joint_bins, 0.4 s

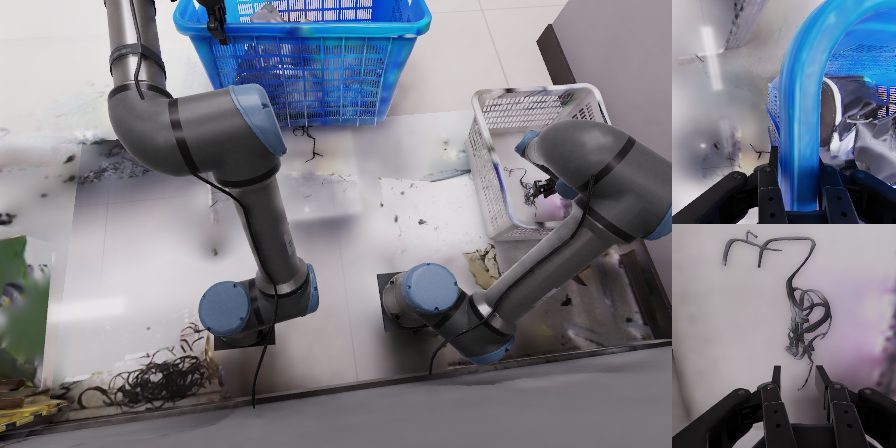R joints -138 -132 -101 -38 91 -45, 320 -778 91, 0 1 -100, -7 -100 -1, 34. L joints -80 -120 -61 -90 90 -77, 714 215 454, 0 -1 -100, 100 -7 0, 29. Camera -110 26 1204, 33 -7 -94, -11 -99 4

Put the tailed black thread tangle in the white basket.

128 128 128 128 128 128 99 128 128 128 128 128 128 0
